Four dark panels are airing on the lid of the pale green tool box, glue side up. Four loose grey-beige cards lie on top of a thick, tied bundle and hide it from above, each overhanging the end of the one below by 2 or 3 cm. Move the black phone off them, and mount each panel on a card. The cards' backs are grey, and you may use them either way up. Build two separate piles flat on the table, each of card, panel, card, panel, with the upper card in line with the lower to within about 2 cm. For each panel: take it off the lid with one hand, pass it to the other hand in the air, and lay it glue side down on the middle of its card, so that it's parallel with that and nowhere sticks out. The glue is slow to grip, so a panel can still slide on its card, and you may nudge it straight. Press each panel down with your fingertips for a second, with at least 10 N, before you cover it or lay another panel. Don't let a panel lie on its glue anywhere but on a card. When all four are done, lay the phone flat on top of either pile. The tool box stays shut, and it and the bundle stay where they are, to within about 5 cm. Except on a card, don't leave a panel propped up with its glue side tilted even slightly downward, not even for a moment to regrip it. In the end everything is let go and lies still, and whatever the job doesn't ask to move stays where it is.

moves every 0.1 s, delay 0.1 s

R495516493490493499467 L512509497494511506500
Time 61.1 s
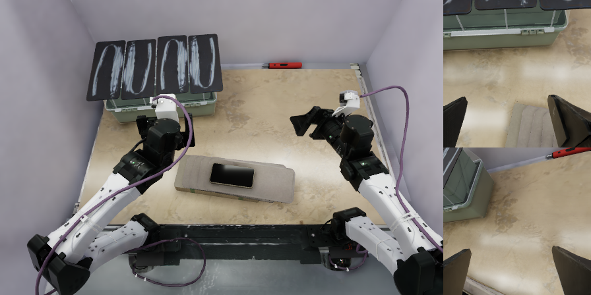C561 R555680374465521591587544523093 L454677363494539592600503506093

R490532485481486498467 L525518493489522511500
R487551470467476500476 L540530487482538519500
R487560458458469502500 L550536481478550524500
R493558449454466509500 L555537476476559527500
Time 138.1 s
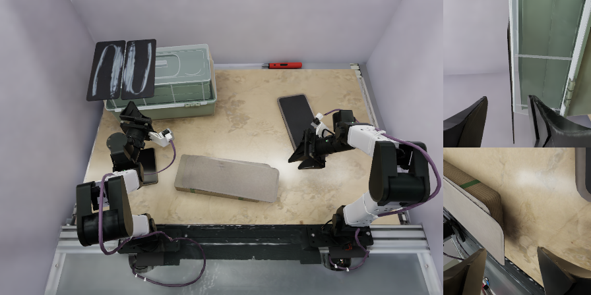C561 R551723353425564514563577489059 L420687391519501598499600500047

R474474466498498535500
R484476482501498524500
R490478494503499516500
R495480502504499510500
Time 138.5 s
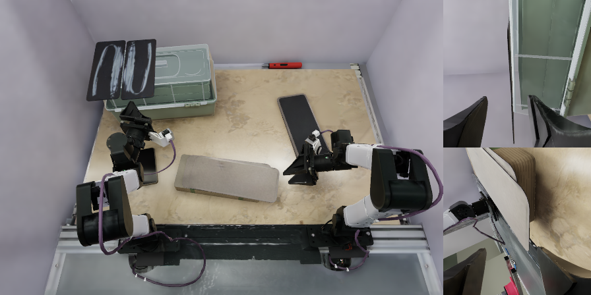C561 R544721342410541511540591485059 L420687391519501598499600500047

R497484502503500507500
R498486500502500506500
R498487500501500505500
R498489500501500504500
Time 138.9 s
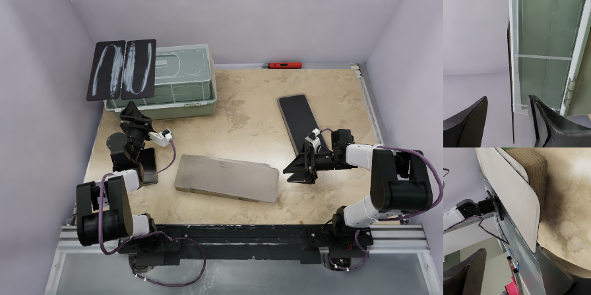C561 R543718342408537512536593487059 L420687391519501598499600500047

R499493499
R500497500
hold
hold
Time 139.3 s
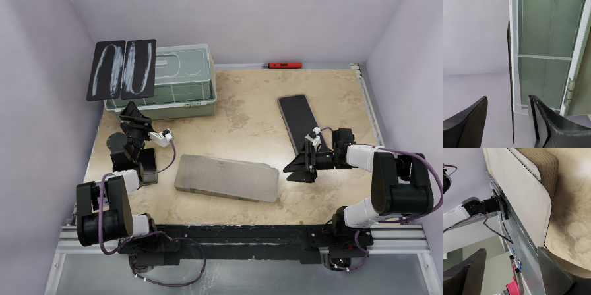C561 R543716342407534512533594489059 L420687391519501598499600500047

hold
hold
hold
hold
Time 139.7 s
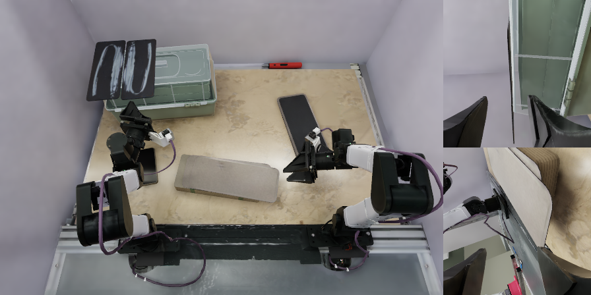C561 R543716342407534512532594488059 L420687391519501598499600500047

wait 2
R500508502 L499499508
R500516503 L498499517
R499523504 L497499525
R499528503502500500500 L496496532
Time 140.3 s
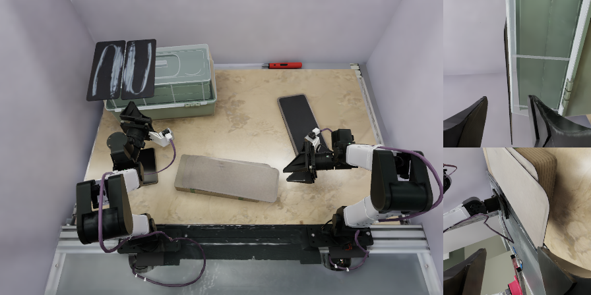C561 R543718343407534512532594487059 L420689392519502598500600498047

R496527500502499500500 L498491533
R493523499502497500500 L498489532504500500500
R487516499503493500500 L498488530504499500500
R481511499503490500500 L497489528504499500500
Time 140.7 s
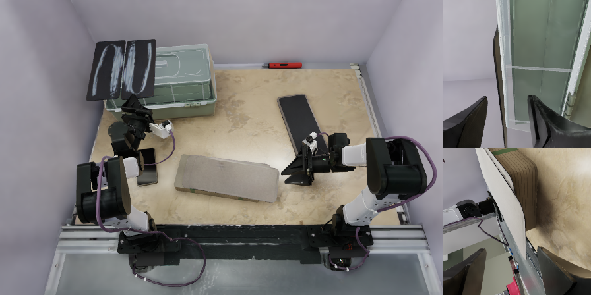C561 R542725343407534510532594486059 L419690401519504598500600496047

R478507499502489500500 L497489520504499500500
R478504503503488500500 L498491513503499500500
R485502505504492500500 L499491507503499500500
R491502504503496500500 L499491506503499500500
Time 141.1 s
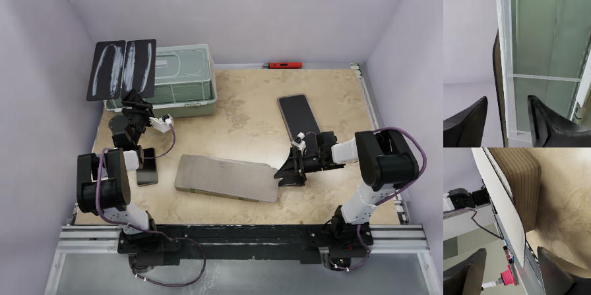C561 R536727342406534499534594490059 L419690405519504598500600496047

R497502501 L499491506503499500500
R498502501 L499491506503499500500
R498502500 L499492505503499500500
R498502500 L499496503
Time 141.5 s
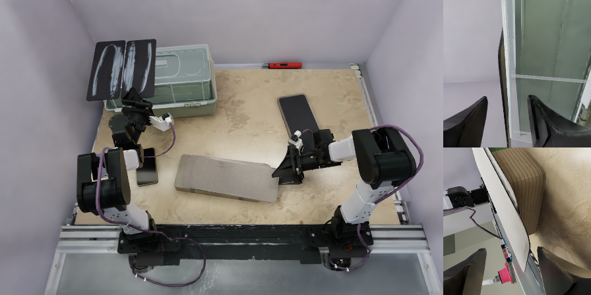C561 R535727343406534498534594492059 L419688406519502598500600498047

R499502499 L500498501
R499502499 L500499501
R500502499
R500502498
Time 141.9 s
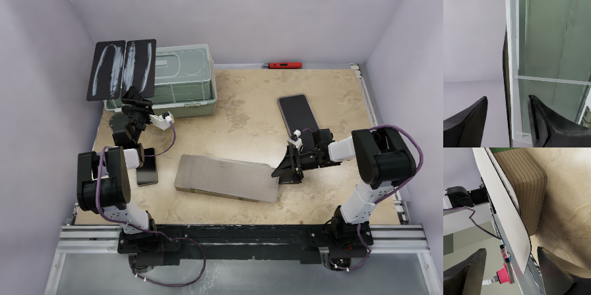C561 R534727343406533498533594493059 L419688407518501598500600499047

R500502498
R500501498
R500501498
R501501498499500499460
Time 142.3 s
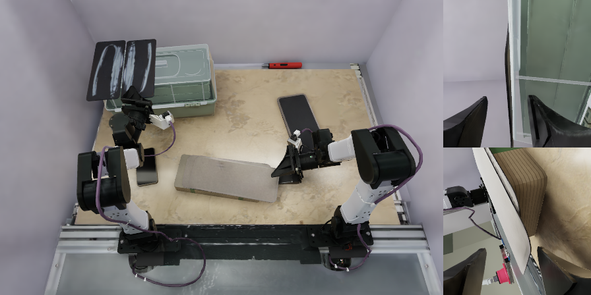C561 R534727343406533498533594494059 L419687407518501598500600499047

R501501499499500499460
R501501499500500499460
R501501499499500499479
R500501499500500499484
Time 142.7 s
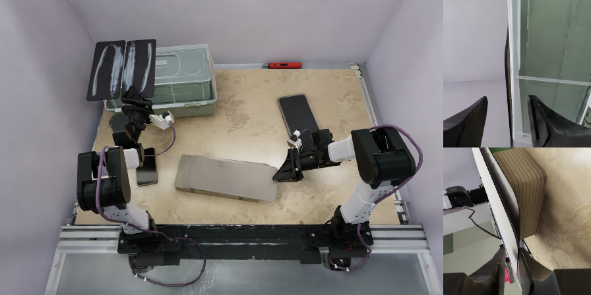C561 R534727343406533498533594493012 L419687407518501598500600499047

R501501500500500499494
R501501499500500499494
R501501499500500499494
hold
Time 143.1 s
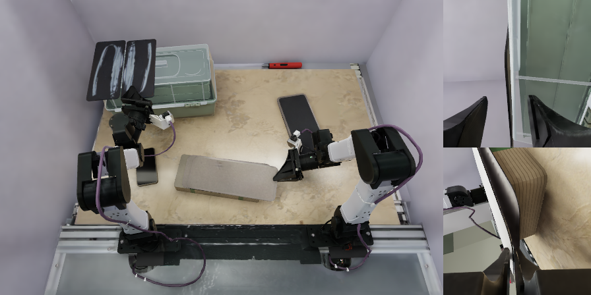C561 R534727343406533498533594493007 L419687407518501598500600499047

hold
hold
hold
R498487502499501502494
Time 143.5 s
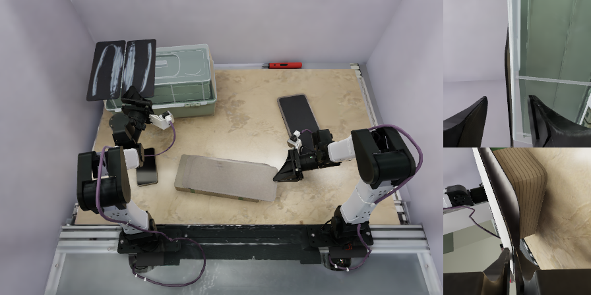C561 R534727342406533497533594493007 L419687407518501598500600499047

R496472502499501505494
R494457502498501507494
R492445501497501508494
R494439502496502507495
R496437505496504506496
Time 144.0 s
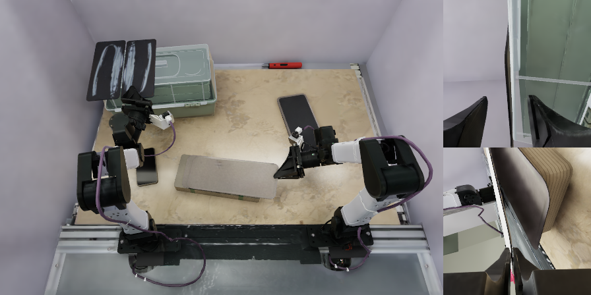C561 R533718342405531499531595493005 L419687407518501598500600499047

R506439513497512503497
R516443518497520500497
R528454525496533498498
R537462532496542497498
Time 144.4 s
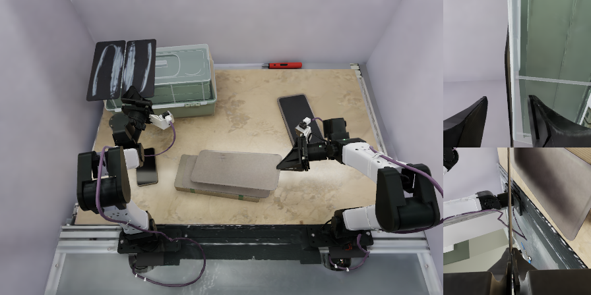C561 R535703345406532511531595489003 L419687407518501598500600499047

R537473539495547498498
R536482544495550499498
R528487558497549501498
R524488569500549502498
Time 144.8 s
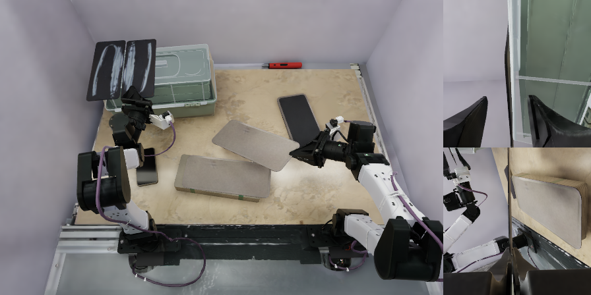C561 R546696353421538548528592473003 L419687407518501598500600499047

R510488577504543503498
R497488579508538504498
R482493570510529504498
R474497561510523505498
